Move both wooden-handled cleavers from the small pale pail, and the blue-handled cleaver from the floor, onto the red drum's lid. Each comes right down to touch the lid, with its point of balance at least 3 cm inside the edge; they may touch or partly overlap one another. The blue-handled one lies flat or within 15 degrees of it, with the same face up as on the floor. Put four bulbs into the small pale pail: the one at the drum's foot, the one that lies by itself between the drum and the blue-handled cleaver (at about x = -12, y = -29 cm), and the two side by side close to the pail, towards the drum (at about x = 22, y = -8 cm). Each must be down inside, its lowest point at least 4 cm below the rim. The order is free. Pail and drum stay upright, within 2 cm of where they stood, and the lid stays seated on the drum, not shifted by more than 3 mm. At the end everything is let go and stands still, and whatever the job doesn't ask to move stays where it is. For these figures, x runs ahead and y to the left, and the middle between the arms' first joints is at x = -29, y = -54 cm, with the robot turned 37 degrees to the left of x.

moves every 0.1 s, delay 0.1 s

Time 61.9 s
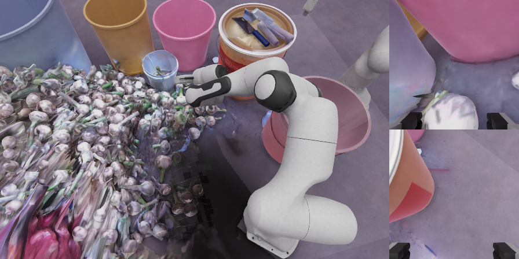C564 R622638453493599509562497579079e718569374 L490720426447572545585540535061e567622334

L498503499
L499504499500500499467
L500504498499500499467
L501504498499500499477
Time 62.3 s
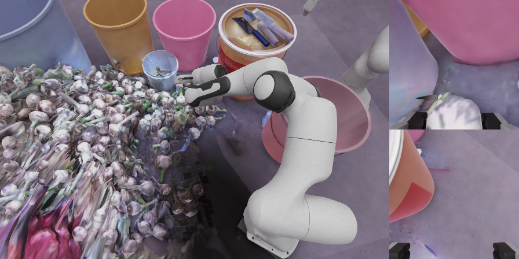C564 R622638453493599509562497579079e718569374 L489720427447572545584539536051e566621334

L501504498499500499477
L501504498499500499477
L502504499
L502504499
L501504499
L501504499
L501504499
L501504499
L501504499
L502504499
L502504499
L501504499
L502504499
L502504499
L502504499
L504495496500500498490
L506487494500499496490
L506473488501497491490
L506459482501495486490
L503440472501494477490
L500423464500493471490
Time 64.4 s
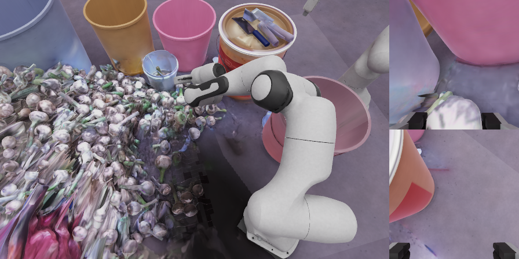C564 R622638453493599509562497579079e718569374 L489717425452576543586530542050e561614331

L498415463498498471490
L498411465495505475490
L500419470491514483490
L502432476487521490490
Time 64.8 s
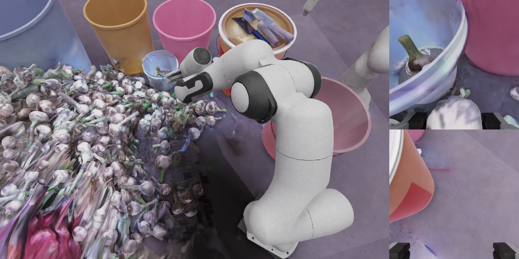C564 R622638453493599509562497579079e718569374 L483697418474589538589507545050e546595319

L500446485483530499490
L497455494480538505490
L486464504480544508490
L476469510482548509490
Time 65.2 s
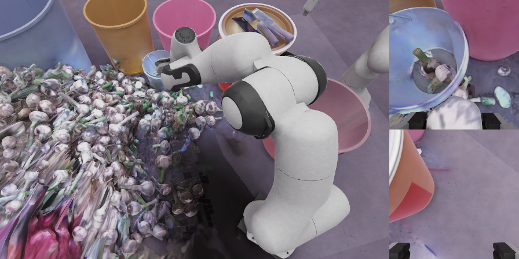C564 R622638453493599509562497579079e718569374 L480685413484595525598512514050e538586310

L465479517485553507490
L457489522486556504490
L459500530488557503490
L463507537489558503490
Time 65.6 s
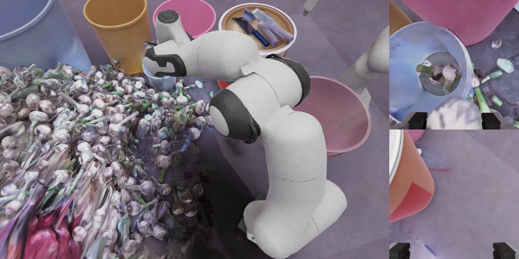C564 R622638453493599509562497579079e718569374 L468679414491599515591514462050e531593311

L475515542492553504490
L486520544494549504490
L496524540497537504490
L501525534498529504490
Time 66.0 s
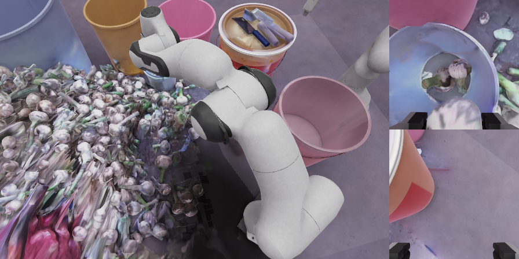C564 R622638453493599509562497579079e718569374 L460687422495600509564510424050e523609316

L504521526500519503490
L506515520500514503490
L507508517501511503490
L509502515501509503490
